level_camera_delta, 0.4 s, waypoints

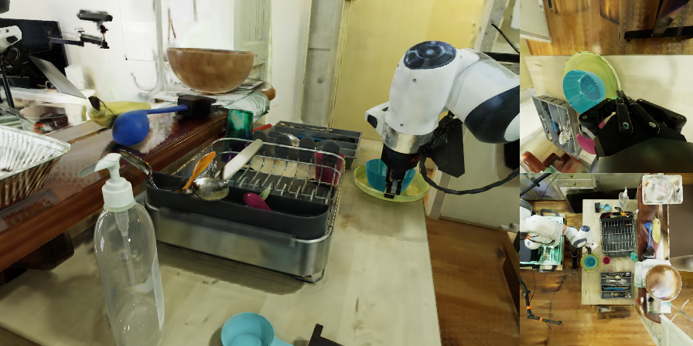R 311 356 657, 16 91 39, -32 42 -85, 5. Camera 407, 2 43 90, 100 -4 0

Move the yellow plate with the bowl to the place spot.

R499526503501500501496
